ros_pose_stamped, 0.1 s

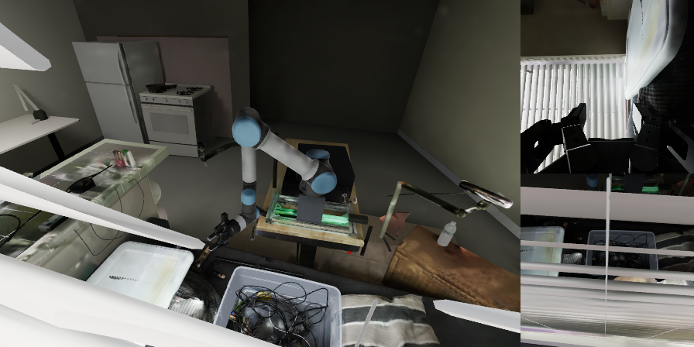R 432 -427 117, 89 -45 4, 4 0 -100, 54. Camera 1152 -27 990, -82 -20 -53, -23 97 0
pose: {position: {x: 0.4318, y: -0.4271, z: 0.1172}, orientation: {x: -0.358, y: 0.594, z: -0.610, w: 0.384}}
gripper: {position: 0.0542}

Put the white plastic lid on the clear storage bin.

pose: {position: {x: 0.4106, y: -0.4455, z: 0.1105}, orientation: {x: -0.316, y: 0.640, z: -0.611, w: 0.343}}
gripper: {position: 0.0543}
